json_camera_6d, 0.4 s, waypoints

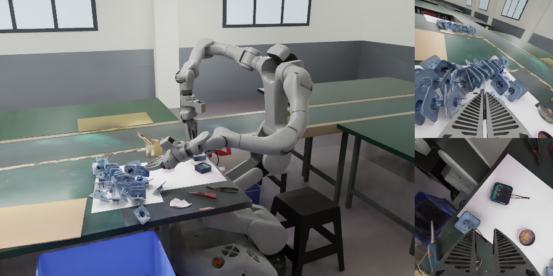R -81 4 1998, 9 96 26, -54 27 -80, 38. L -280 139 1735, -83 36 43, 16 -58 80, 2. Camera 827, 0 -94 -34
{"right": {"position": [-0.081, 0.004, 1.998], "rotation": [0.838, 0.065, -0.542, -0.538, 0.266, -0.800], "gripper": 0.038}, "left": {"position": [-0.280, 0.139, 1.735], "rotation": [-0.537, -0.729, -0.425, 0.160, -0.582, 0.797], "gripper": 0.002}}

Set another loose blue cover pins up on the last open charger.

{"right": {"position": [-0.108, -0.016, 1.946], "rotation": [0.840, 0.097, -0.533, -0.537, 0.286, -0.794], "gripper": 0.038}, "left": {"position": [-0.271, 0.126, 1.739], "rotation": [-0.441, -0.847, -0.296, 0.257, -0.435, 0.863], "gripper": 0.000}}
